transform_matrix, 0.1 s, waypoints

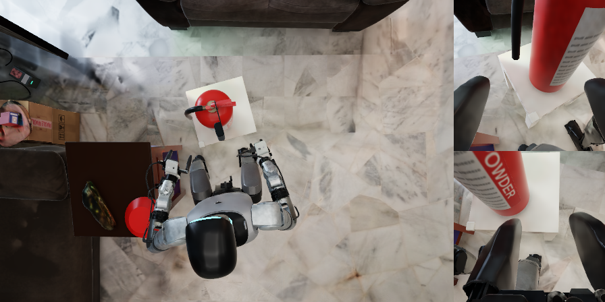R 206 -181 698, 72 10 -69, 15 -99 0, 39. L 221 150 740, 76 -38 -52, -44 -90 2, 77. Camera 228 -83 1800, -3 3 -100, -19 -98 -3
right matrix: 0.679 0.146 0.720 0.206 0.102 -0.989 0.104 -0.181 0.727 0.003 -0.686 0.698; gripper: 0.039
left matrix: 0.475 -0.435 0.765 0.221 -0.214 -0.900 -0.379 0.150 0.853 0.017 -0.521 0.740; gripper: 0.077

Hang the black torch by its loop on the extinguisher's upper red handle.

right matrix: 0.680 0.151 0.717 0.207 0.105 -0.989 0.109 -0.180 0.725 0.001 -0.688 0.698; gripper: 0.040
left matrix: 0.488 -0.434 0.757 0.215 -0.226 -0.901 -0.371 0.152 0.843 0.010 -0.537 0.735; gripper: 0.078
